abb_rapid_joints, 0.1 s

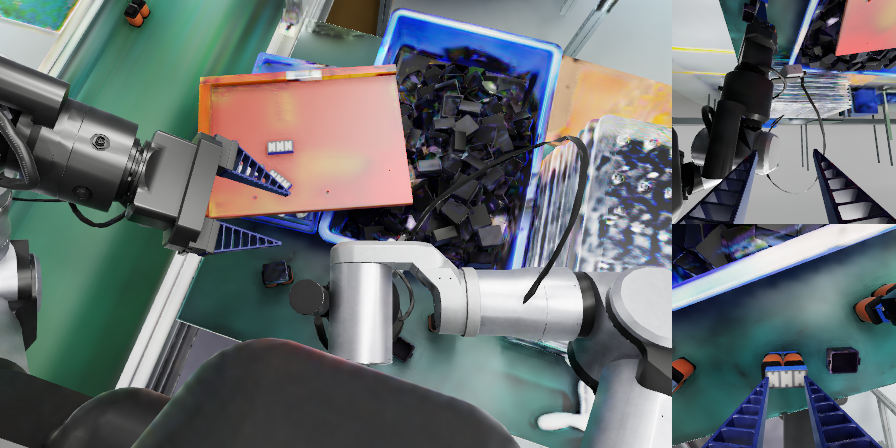R joints -81 -32 80 -119 -65 89 33, 254 -25 84, 18 -6 -98, -29 -96 0, 38. L joints -26 49 22 -132 110 92 -69, 282 103 365, 14 -81 -57, 99 17 0, 57. Camera 143 -10 835, 30 10 -95, 30 -95 0
T_ROB_R: MoveAbsJ [-81.3,-32.2,80.2,-118.9,-64.5,88.8,33.0], vmax, fine, tool0;
T_ROB_R: g_MoveTo 37.6;
T_ROB_L: MoveAbsJ [-26.4,49.3,22.0,-131.9,109.7,92.0,-68.7], vmax, fine, tool0;
T_ROB_L: g_MoveTo 56.8;

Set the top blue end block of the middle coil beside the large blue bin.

T_ROB_R: MoveAbsJ [-81.6,-32.8,79.6,-119.5,-64.9,89.0,32.9], vmax, fine, tool0;
T_ROB_R: g_MoveTo 25.0;
T_ROB_L: g_MoveTo 57.2;
